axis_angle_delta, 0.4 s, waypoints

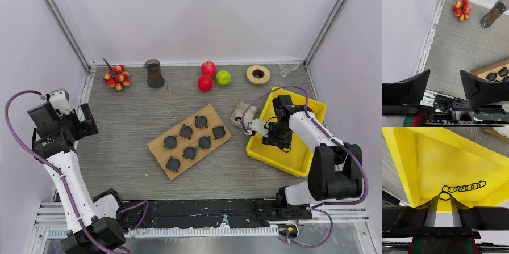R 252 -330 80, 13 -1 -99, 97 -19 13, 36. L 235 406 253, 75 19 -63, 29 -96 5, 84. Camera -173 15 951, 50 1 -87, -1 -100 -2

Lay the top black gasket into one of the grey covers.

right position: 1.7 15.4 5.9; rotation: 0.38 -0.32 0.87 12.5; gripper: 3.0
left position: 0.0 0.0 0.0
